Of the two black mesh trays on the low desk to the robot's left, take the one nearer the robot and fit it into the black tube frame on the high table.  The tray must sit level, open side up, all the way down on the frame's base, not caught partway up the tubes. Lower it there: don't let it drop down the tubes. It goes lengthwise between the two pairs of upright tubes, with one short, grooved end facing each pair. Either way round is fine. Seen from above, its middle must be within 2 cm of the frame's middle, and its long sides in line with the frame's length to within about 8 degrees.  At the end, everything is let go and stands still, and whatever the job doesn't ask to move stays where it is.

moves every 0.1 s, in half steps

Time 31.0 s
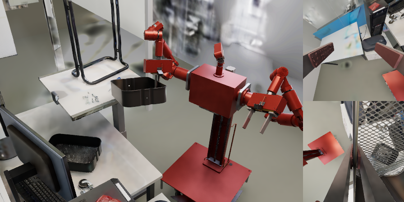C535 R504721606492594466405482475005e497671694 L613710497450562440453539579094e680709507 E439523

R373414615477562519495e523480646
R372414642470570516495e527496668
R380422663465570511495e529516676
R395440670462568505495e528538672
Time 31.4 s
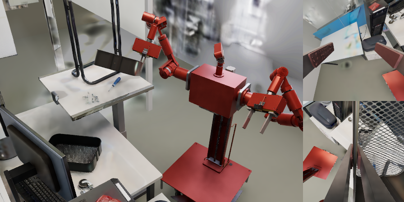C535 R478705637464583458408475530005e502671727 L613710497450562440453539579094e680709507 E439523

R413460665461562499495e525556656
R430482647465552496495e519566635
R449496619471540495495e516566605
R467506584477526494495e508554574
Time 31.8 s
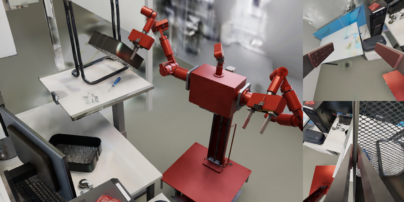C535 R464702666451574455426490566005e506683753 L613710497450562440453539580094e680709506 E439523

R481504548486514499495e504536544
R493500518e501514516
hold
hold
